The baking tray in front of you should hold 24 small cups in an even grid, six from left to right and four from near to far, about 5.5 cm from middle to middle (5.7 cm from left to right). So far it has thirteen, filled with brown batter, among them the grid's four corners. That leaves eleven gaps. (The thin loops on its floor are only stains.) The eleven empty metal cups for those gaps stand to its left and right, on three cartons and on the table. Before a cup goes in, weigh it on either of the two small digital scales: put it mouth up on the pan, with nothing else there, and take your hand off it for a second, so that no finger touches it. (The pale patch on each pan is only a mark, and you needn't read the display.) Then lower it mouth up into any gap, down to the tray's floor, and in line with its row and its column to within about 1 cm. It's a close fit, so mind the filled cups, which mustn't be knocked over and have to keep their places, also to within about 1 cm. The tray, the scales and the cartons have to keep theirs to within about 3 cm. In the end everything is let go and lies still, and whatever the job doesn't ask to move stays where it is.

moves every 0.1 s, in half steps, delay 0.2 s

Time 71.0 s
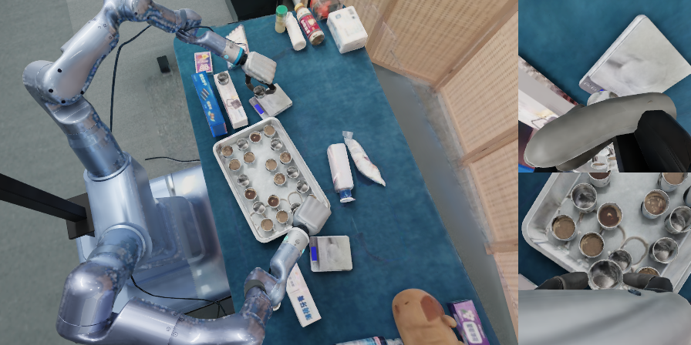C572 R530746292471594516550500587039e489651216 L499748401491594467597500474038e423652397

R452500551502488501490 L539520499500490500490
R451502552502490501490 L531518496500492500490
R451504552502490501490 L524518498500492500490
R454506549501490503490 L516516497
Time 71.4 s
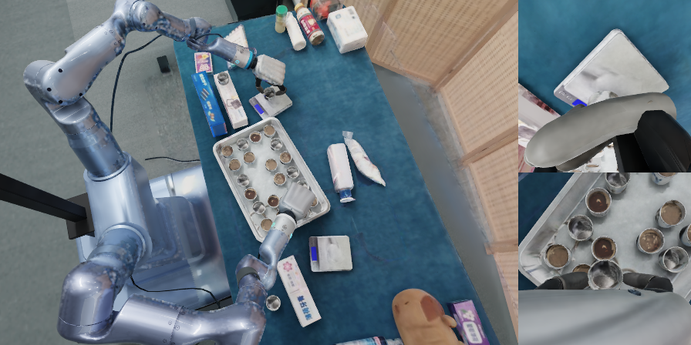C572 R518746303470594513541500591039e490651221 L508752401495594466599500484038e427657394

R462510541501490503490 L509514499
R467510537501492503490 L504512499
R475508527500494500490 L503508499
R485504518 L503504497
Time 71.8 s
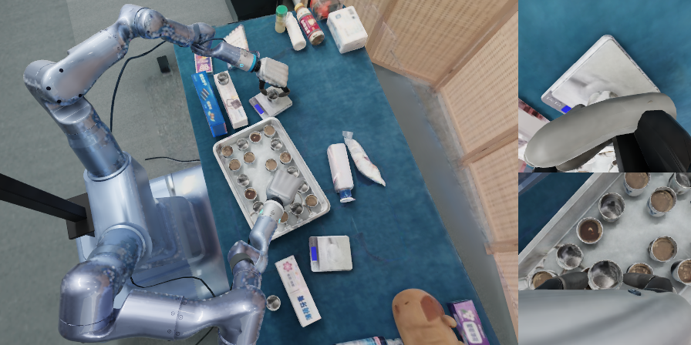C572 R509748312468594511534500594039e491653227 L510755401496594466599500487038e429661392

R489508513502498501490 L503504497
R491512512 L503504497
R494512511 L501504496
R497510509500498500490 L501504496
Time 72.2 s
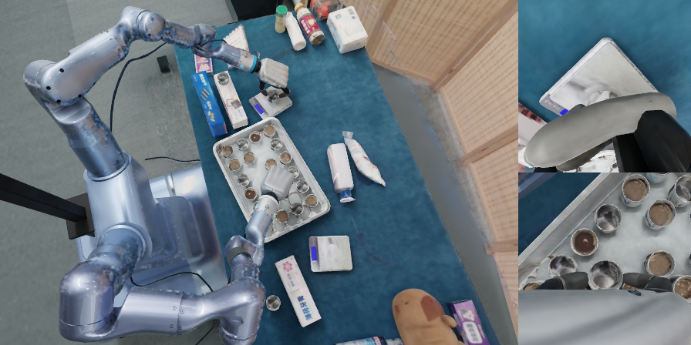C572 R505749315468594510530500595039e491655230 L510756401496594466599500487038e429662392

R497510508 L501504496
R495510509
R495508507
R501502504 L500502500500500500537
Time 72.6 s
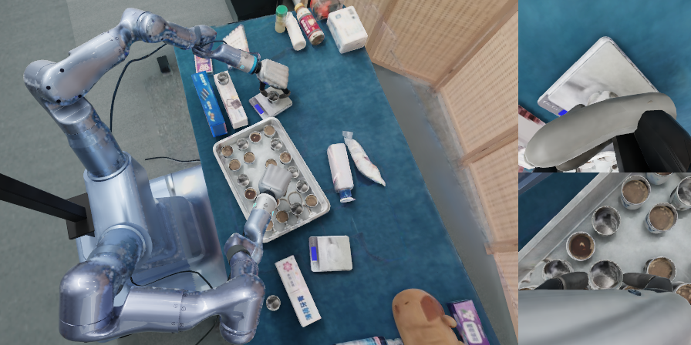C572 R504752317468594509529501596039e491657231 L511757401496594466599500486038e429663391

R506498502 L500504500500500500537
R506498502 L500502500500500500522
R504498501 L500498500500500500506
hold
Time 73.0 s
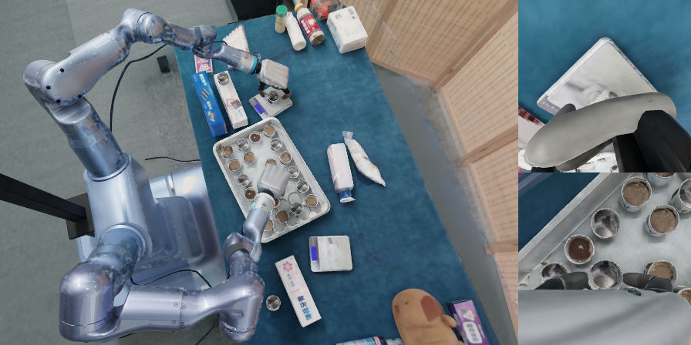C572 R503753317467594509529501596039e491658232 L511757401496594466599500486061e429663391

hold
hold
hold
R502512501
